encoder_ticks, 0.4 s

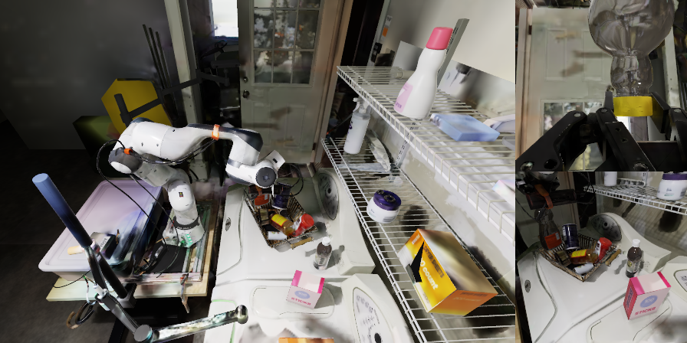R joints 19 -30 -39 -132 39 90 -107, 382 37 343, -1 87 -50, -100 1 3, 34. Camera 333 -837 1004, 3 78 -63, 100 -4 0
2269,1702,1608,549,2491,3073,829,34

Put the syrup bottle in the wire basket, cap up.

2290,1752,1565,528,2509,3075,730,0
